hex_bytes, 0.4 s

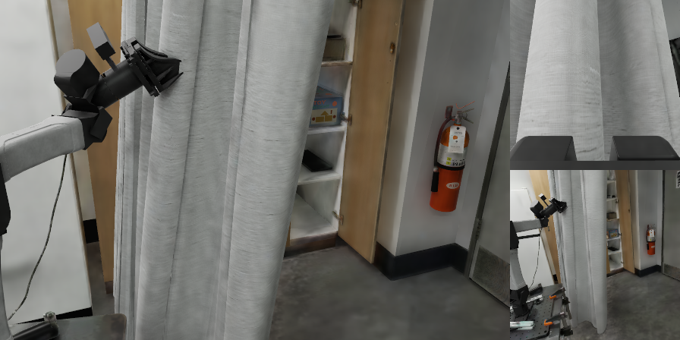R -136 161 930, 84 -48 25, 41 27 -87, 5. Camera 708, 0 38 92, 100 0 0

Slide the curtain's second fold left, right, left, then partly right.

8B9A45843798831774FFF
